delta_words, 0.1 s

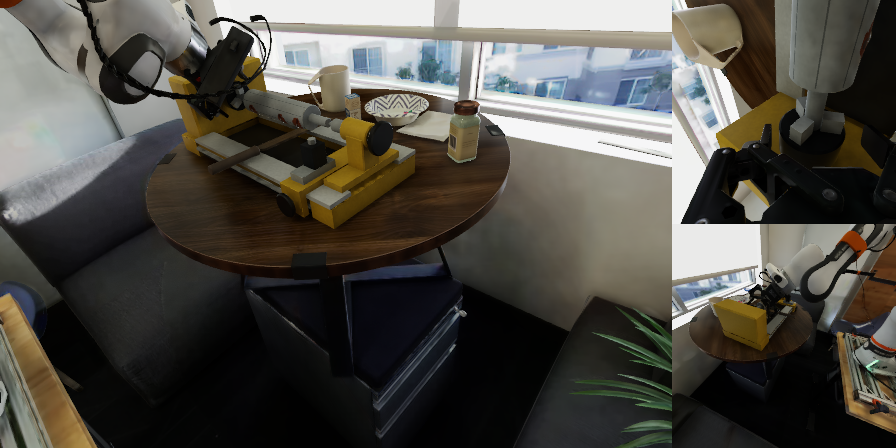R -251 254 826, 18 71 68, -54 65 -53, 89. Camera 370, -7 60 79, 99 11 0

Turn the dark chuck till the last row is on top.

R up 1 away 11 tipaway 1
